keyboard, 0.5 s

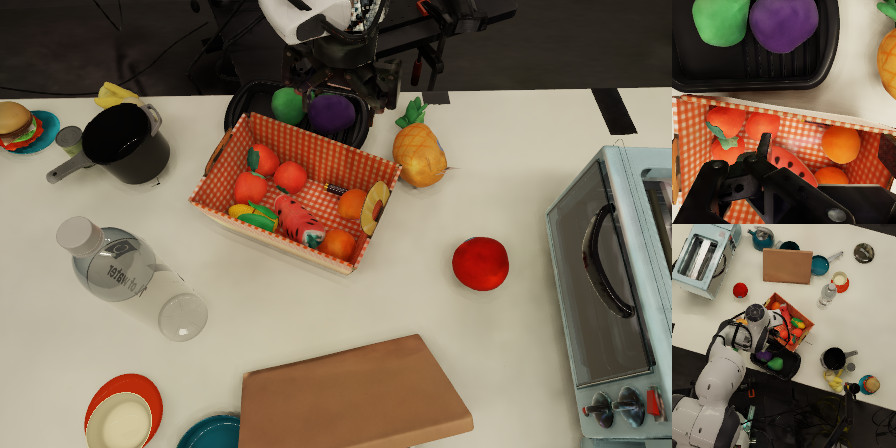R -4 470 407, -6 100 0, 96 6 -26, 87. Camera 631, -1 89 45, 100 2 0

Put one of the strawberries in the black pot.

> a27 f6 s12 e3 j1
